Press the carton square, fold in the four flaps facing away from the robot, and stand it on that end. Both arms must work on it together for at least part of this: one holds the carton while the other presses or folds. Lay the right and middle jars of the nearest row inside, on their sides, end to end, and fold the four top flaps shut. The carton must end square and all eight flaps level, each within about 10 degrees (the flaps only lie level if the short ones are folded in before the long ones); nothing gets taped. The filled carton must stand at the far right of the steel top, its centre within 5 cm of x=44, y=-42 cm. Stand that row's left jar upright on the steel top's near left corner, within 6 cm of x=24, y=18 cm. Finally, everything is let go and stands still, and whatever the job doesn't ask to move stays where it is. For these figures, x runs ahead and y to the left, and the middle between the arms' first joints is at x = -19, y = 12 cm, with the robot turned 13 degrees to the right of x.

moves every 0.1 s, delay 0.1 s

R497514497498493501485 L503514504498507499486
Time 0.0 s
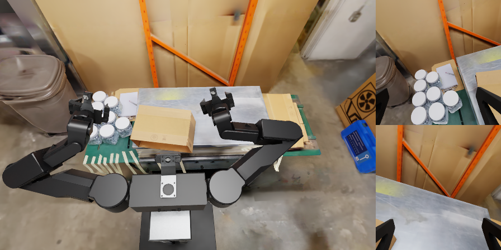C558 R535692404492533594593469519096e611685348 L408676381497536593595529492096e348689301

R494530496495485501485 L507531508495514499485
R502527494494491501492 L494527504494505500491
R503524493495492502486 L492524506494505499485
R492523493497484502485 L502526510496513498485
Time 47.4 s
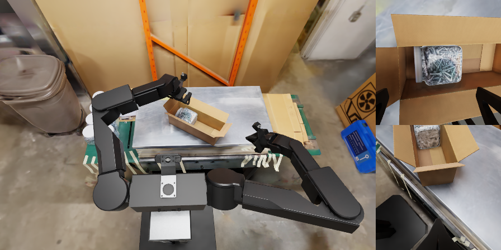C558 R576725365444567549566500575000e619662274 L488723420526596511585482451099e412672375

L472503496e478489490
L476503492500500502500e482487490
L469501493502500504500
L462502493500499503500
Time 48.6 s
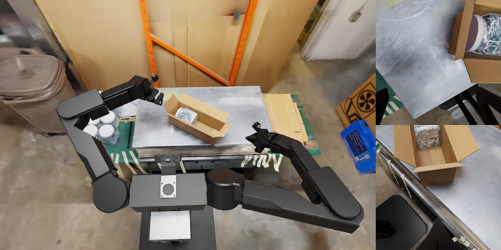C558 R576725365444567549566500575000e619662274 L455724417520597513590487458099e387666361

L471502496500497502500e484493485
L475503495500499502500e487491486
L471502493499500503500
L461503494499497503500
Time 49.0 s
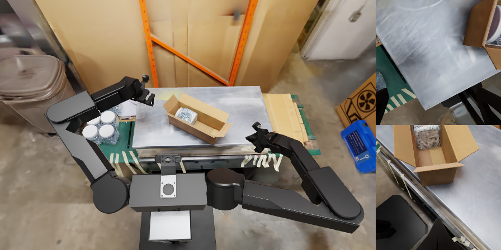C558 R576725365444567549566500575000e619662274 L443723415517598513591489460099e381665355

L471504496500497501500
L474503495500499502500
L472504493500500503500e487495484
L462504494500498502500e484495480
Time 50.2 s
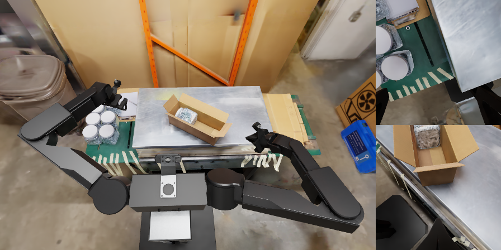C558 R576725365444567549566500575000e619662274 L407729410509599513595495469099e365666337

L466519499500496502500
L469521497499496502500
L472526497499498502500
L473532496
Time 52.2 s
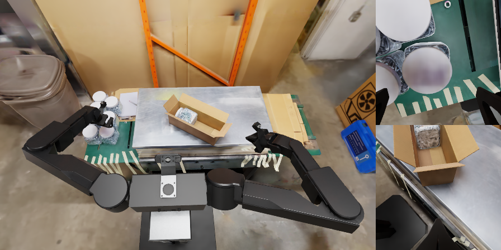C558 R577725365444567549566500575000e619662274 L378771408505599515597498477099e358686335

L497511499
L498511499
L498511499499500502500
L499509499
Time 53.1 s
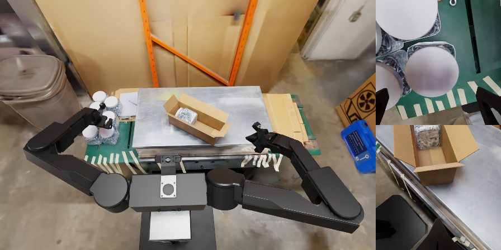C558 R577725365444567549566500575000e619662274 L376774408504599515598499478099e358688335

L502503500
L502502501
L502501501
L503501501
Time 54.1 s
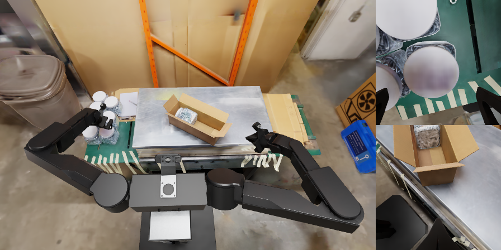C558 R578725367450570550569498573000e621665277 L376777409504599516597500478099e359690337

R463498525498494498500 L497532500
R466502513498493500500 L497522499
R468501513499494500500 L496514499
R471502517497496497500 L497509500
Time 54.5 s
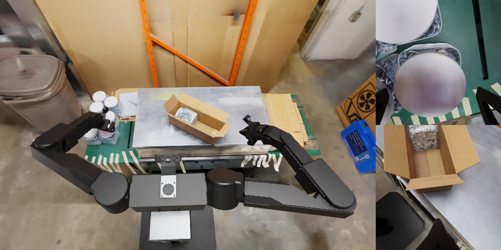C558 R570726374451574547567497575000e625673286 L376785409504599515598500478099e360693339

R460500523497493499500 L498511499
R466501513498493501500 L499508498
R469498514499494501500 L498507499
R473499516498496497500 L498507499
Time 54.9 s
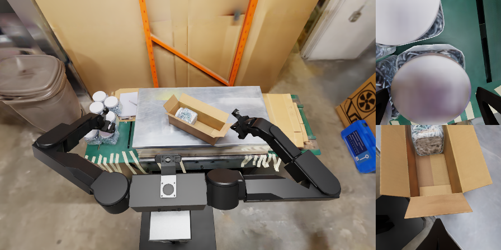C558 R561728380454579539563498577000e628688301 L376788409504599515598500478099e361694340

R460496525500493500500 L499509499e500508500
R471496517500495500500 L499507498e499507499
R477495519500497500500 L500505500
R478498522499498497500 L500502502
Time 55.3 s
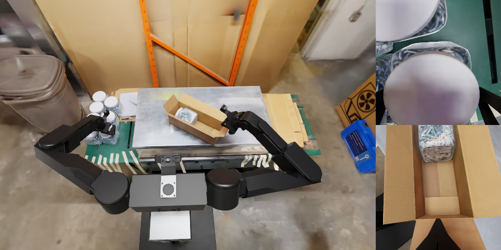C558 R549728386454582534558499581000e626702318 L375792408503599514597500478099e361697341

R466498528498495499500 L500504502
R475501518498496500500e488506537 L500503501
R482507518499499499500e490497528 L499502500
R486515519497500495500 L499501500
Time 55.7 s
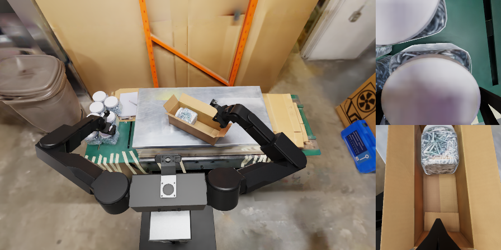C558 R538728394454583531554498584000e619708334 L376793408503599514597500477099e362697341

R479518521497499497500 L499502500
R474524518498498500500 L499501500500499499476
R482529514e490504519 L498501500500499499476
R484534512e491504516 L499500500500500500485
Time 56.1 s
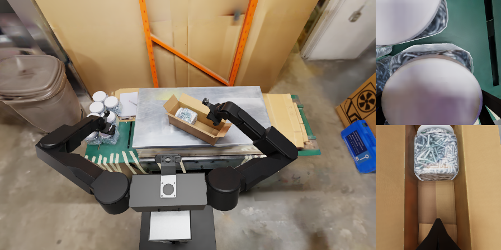C558 R529738400455584530553499585000e615710342 L376793408503599514597500477091e362697341

R492525507 L499500500500500500485
R488521508 L499500500500499499485
R486529510
R484538509
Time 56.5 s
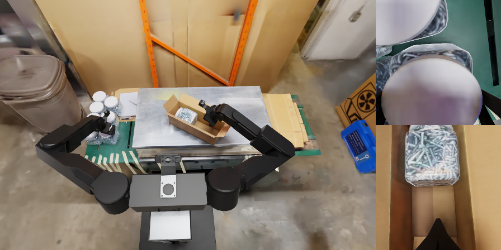C558 R525745404455584531553497585000e612712345 L376793408503599514597500477091e362697341

R488533504496500500500
R489521506497500500500
R486513511
R487511508
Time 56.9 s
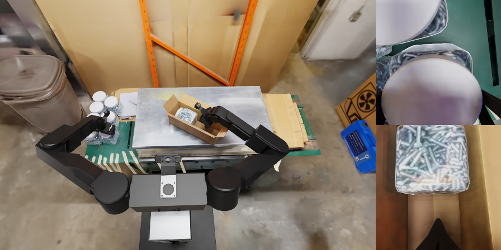C558 R521751406456584530553498585000e609716349 L376793408503599514597500477091e362697341

R488508506
R491505508
R489505509
R491505505
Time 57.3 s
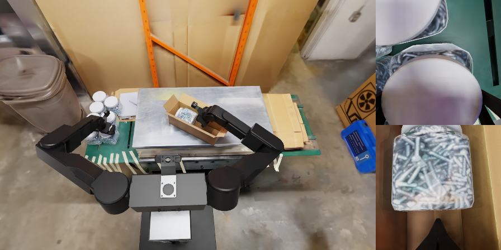C558 R517753408455584529553499585000e606718352 L376793408503599514597500477091e362697341

R494503505
R495502506
R492502507
R490502507
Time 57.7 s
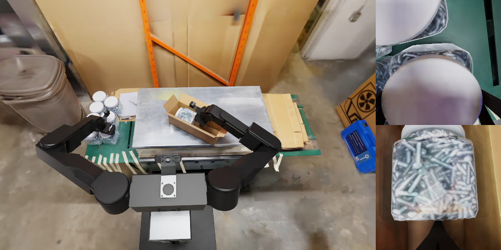C558 R516753409456585528553499585000e604718354 L376793408503599514597500477091e362697341

R488502507e492498511
R490502505e493497509
R493502503
R494502502
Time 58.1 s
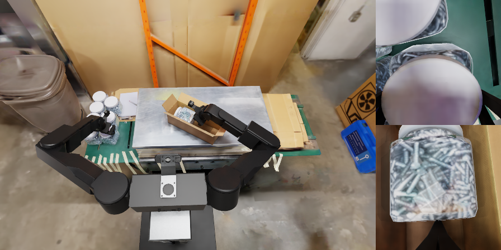C558 R514754410456585529553499585000e603717356 L376793408503599514597500477091e362697341

R494502502
R494502502
R494502502
R494502502
R494502502
R494502502
R494502502 L498496501
R494502502 L499491503
R494502502 L499483506
R494502502 L499476507
R494502502 L499464509
R494502502 L501451514504500499490
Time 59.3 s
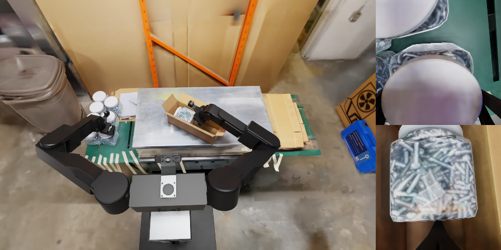C558 R514754410456585529553499585000e603717356 L375792406502600507597500477091e361696341

R494502502 L502441517506501498490
R494502502 L500438515507502498490
R494502502 L496440511506501498490
R494502502 L497453510506501498490
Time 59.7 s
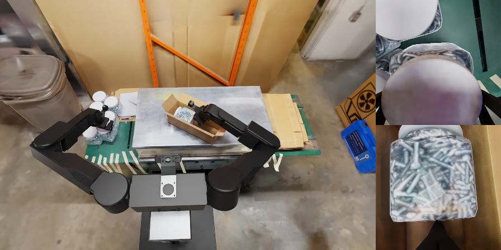C558 R514754410456585529553499585000e603717356 L375777408502600508597500474091e360690338

R494502502 L501453512506502498490
R494502502 L505448511505503498490
R494502502 L507439513507504498490
R494502502 L505448514508502497490
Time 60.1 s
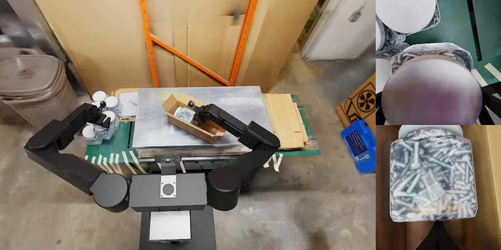C558 R514754410456585529553499585000e603717356 L376764409502600507595500470091e359685335

R494502502 L505449512507502497490
R494502502 L505449508505503498490
R494502502 L505442510506503498490
R494502502 L505448512508502497490
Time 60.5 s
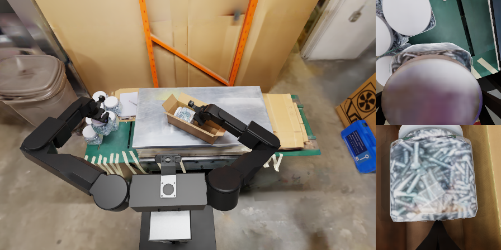C558 R514754410456585529553499585000e603717356 L377754409502600506594500467091e358681333

R494502502 L511449513508503497490
R494502502 L515450511505504498490
R494502502 L517451512505505498490
R494502502 L527458519505504493490
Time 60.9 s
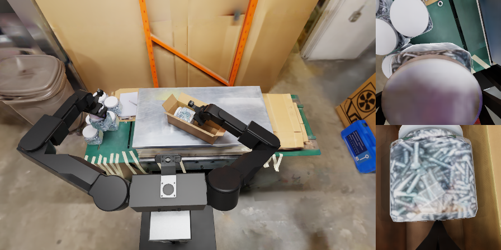C558 R514754410456585529553499585000e603717356 L380742410505600506593497464091e360678334

R494502502 L540466523503504489490
R494502502 L540472524502504491490e519482521
R494502502 L535478522502503491490e519483521
R494502502 L529482520501502493490
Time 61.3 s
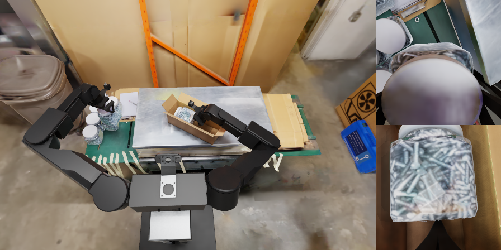C558 R514754410456585529553499585000e603717356 L394740416517598503590485459091e364676340

R494502502 L530484521500500491490
R494502502 L524484518501501494490
R494502502 L529483519502502493490
R494502502 L533480521502501490490e518493517
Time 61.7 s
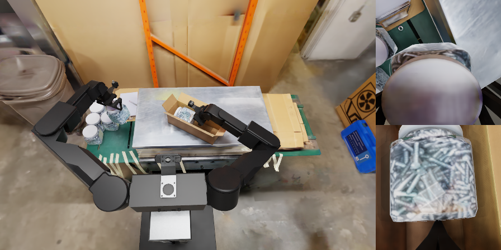C558 R514754410456585529553499585000e603717356 L403741420525597497588476459091e370675349

R494502502 L538481524501502490490e522496521
R494502502 L528482519502502494490
R494502502 L527483518502501492490
R494502502 L530482519501501490490
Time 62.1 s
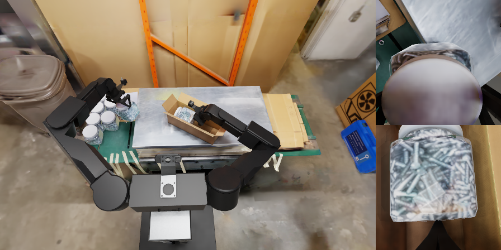C558 R514754410456585529553499585000e603717356 L415742425535593493584465458091e378677357

R494502502 L534481524500500490490
R494501502 L532480521502501492490
R494502502 L533478519503502491490
R494502502 L532478520501501489490e515512513
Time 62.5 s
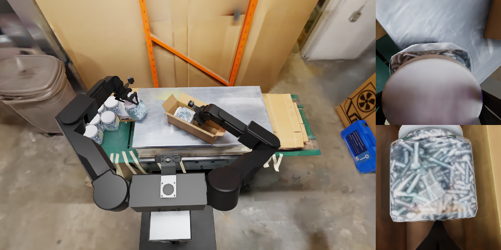C558 R514754410456585529553499585000e603717356 L427744431544589487579455459091e385683364

R494502502 L534481523500501489490e520517516
R494502502 L531481520502500490490
R494502502 L532478519502501490490
R494502502 L532475520501501489490
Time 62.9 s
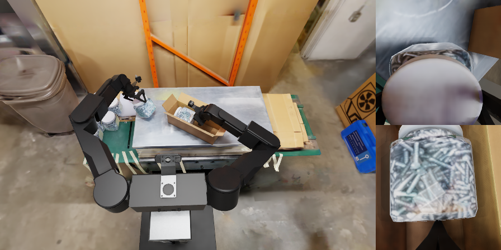C558 R514754410456585529553499585000e603717356 L437745435551584482574447459091e392689370

R494502502 L536478524501500489490
R494502502 L530480518502500491490e523506511
R494502502 L531482511502501492490e516508507
R494502502 L531483508501500491490
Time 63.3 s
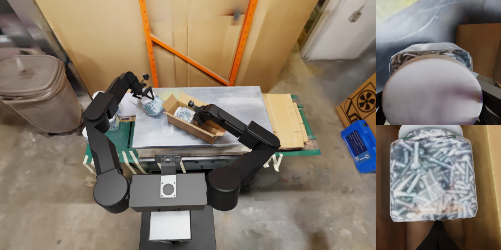C558 R514754410456585529553499585000e603717356 L449747440558578479568438461091e402694375

R494502502 L525483508502499493490
R494502502 L529485500503501495490
R494502502 L529486494504501496490
R494502502 L524487490503503497490e491506497
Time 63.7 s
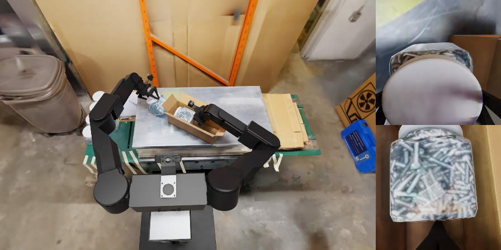C558 R514754410456585529553499585000e603717356 L457748441562576481568436463091e404697376

R492502503 L520487488502504498490e491507497
R491502504 L520486490501502495490
R490502504 L514488492502503497490
R490502503 L513488492502503497490
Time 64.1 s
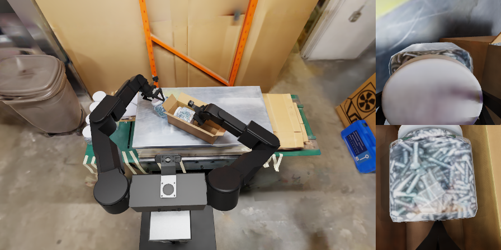C558 R514754411457585529554499584000e602717356 L462749438561577481567437462091e402699375

R489502503 L513487492502502498490
R488502504 L516487490502504498490
R488501503 L517487490502505498490
R486502503 L519487489502505498490e500502500
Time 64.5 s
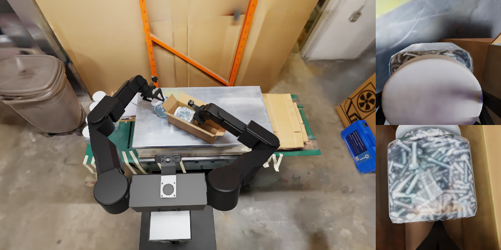C558 R514754411457586529554499584000e602717356 L461748438562577483569437464091e401699374

R486502503 L522487487502506497490e500503500
R485502503 L524486487501506495490
R485502503 L526486486501506496490
R485502503 L527486486501507496490
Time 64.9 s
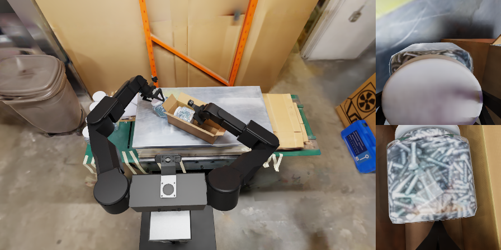C558 R514754412457586529554499584000e602717357 L462748438561578484570438465091e400700374

R485502502 L526486486501508496490
R485502502 L526486486502508496490
R485502502 L527486487502508496490
R485502502 L526487486501508496490
R485502502 L526487486501508496490
R485502502 L526487486502508496490
R485502502 L527486486502508496490
R485502502 L526486486501508496490
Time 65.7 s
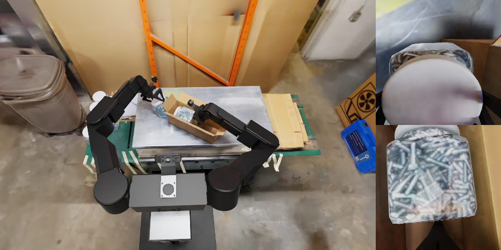C558 R514754412457586529554499584000e601717357 L462748438561578485570438465091e399700374

R485502502 L526487486501508496490
R485502502 L527487486501508496490
R482500503 L527487486501508496490
R479498504 L527486487502508496490
R477498504 L527486487502508496490
R476499503500498503500 L526487486501508496490
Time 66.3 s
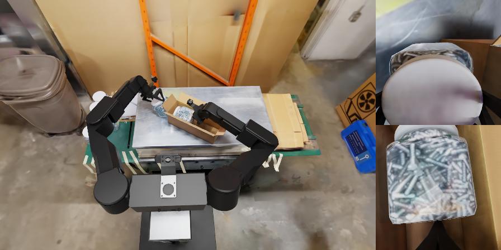C558 R512753413457586529555499584000e600717358 L462748437561578484570438465091e399700374

R481498501 L525488487501508496490
R486499502 L524488488501507496490
R484499504 L524487488501507496490
R483499504 L524487488501507496490
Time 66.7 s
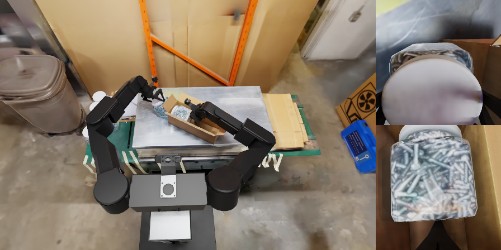C558 R509753413457586528555500584000e598718360 L462748437561578484570438465091e399700374

R484499503 L524487488501507496490
R486499502e493498508 L524487488501507496490
R486499502 L524487488501507496490
R486499501 L524487488501507496490
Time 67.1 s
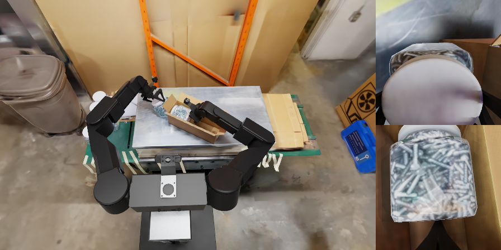C558 R509753414457586529554499584000e598717361 L462748437561578484570438465091e399700374

R487500501 L524487488501507496490
R487499501 L524487488501507496490
R487499501 L524487488501508496490
R487499501 L524487488501507496490
R493499498 L511482494502506496490
R500500495 L498478500502505496490
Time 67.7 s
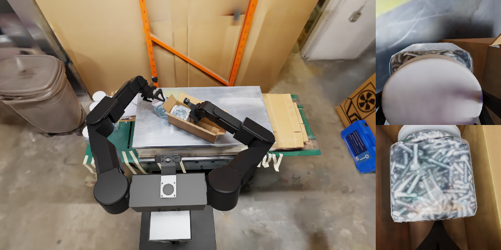C558 R509752414457585529554499584000e598716360 L462748437561577483569438463091e399700374

R506500492 L487475505502503497490
R520489485 L480457512506498499490
R531477477 L477439516510495501490
R535463477502499501500 L485419511514496502490
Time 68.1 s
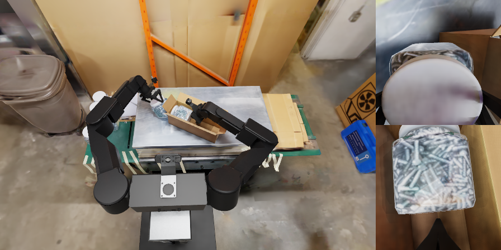C558 R515750410456585528554501584000e603714356 L458745437559579482571439463091e398696373

R531456479504499503500 L494409503515497502490
R527449481505498504500 L513414491514501501490
R528451480505498503500e525471466 L524424484511503500490
R528463483505500503500e522474466 L527437482508504499490
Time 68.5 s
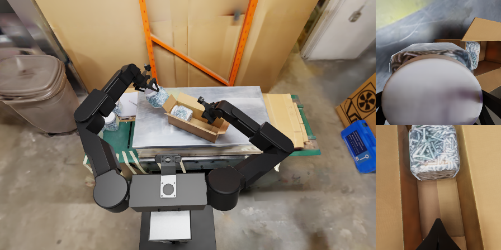C558 R528734403452583529553501585000e614706343 L458722437554584494576448462091e393685370

R527474483504500502500 L528443483507503498490
R524483482502500502500 L528445485506503497490
R525488481503501503500 L534448482506504496490
R529493479503501504500 L538450480506504496490
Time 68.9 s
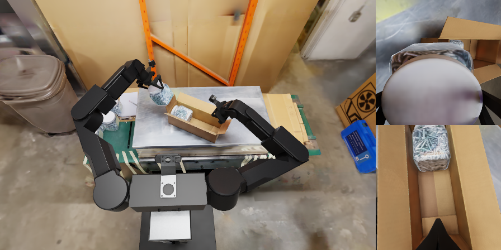C558 R539724398449579534554498584000e622698329 L465712432554584495577449463091e395678370

R531499478502502503500 L537453479506505497490
R530502479501503503500 L537459480504505496490
R528502478502502503500 L537464480503504495490
R531503477502502503500 L537468479503504495490
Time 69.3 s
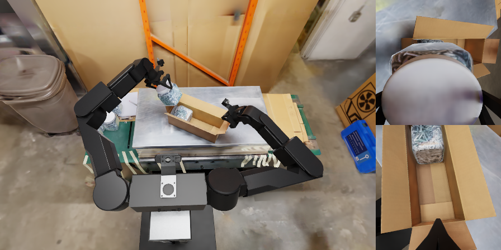C558 R552724391446575539557498582000e627693313 L478707427555583493576447462091e399675371

R520503485 L525470484504504496490
R521503486500502501500 L526472484504504495490e508498503
R521503484501500504500 L530474484502502495490e510501504
R535506480500504503500 L538478479502504494490
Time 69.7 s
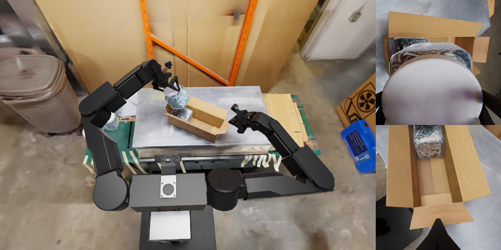C558 R559723384442570541555497584000e628687300 L487706422557582492575445463091e404676373

R529505489499505501500 L529481481503505496490
R526507490499504501500 L528480480502505496490
R526506487501502503500 L529479482501502495490
R540509481499505502500 L536479480501503494490e519506507
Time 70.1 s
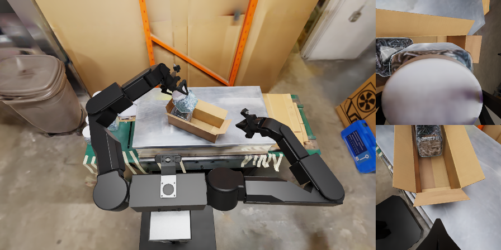C558 R567723378439566543556498583000e627681289 L498707417558581489574443464091e409679376

R533506490499506500500 L526479483502505495490e514507505
R516506498498504499500 L528480481502505495490
R502505501 L528480482501502495490
R499505501 L532480482501503494490
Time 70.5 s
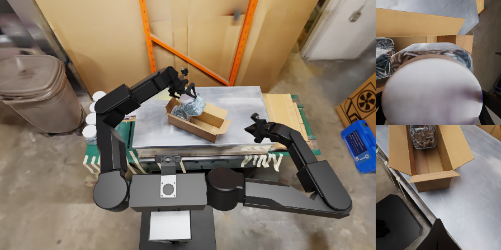C558 R576723376442566547561498579000e626676283 L508708413559580487572441465091e416682379

R499505501 L527480482502505495490
R499505501 L522481484502504496490e515504503
R500503501 L517479488502502496490e511505502
R501502500 L518479489502502494490
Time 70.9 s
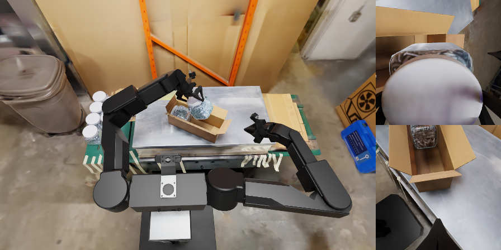C558 R576724376441567546560499580000e626676283 L516709409560579484571439464091e422685380

L517479488502503495490
L514479490502503496490
L511479492502502496490
L510479493502502496490
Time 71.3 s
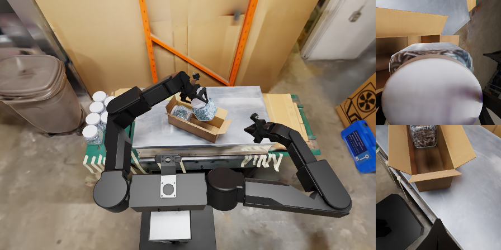C558 R576724376441567546561499580000e626676284 L521710406560578482570438464091e425687381

L510479493502502495490
L510480492502502495490
L509480492502502496490
L506479494502502496490
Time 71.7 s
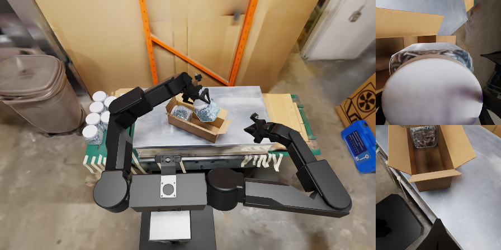C558 R576724376441567546561499579000e626676284 L524710405561577482569437464091e427687381

L505478495502502496490e502497500
L503479497502502496490
L504479497503502496490
L503480498504501496490
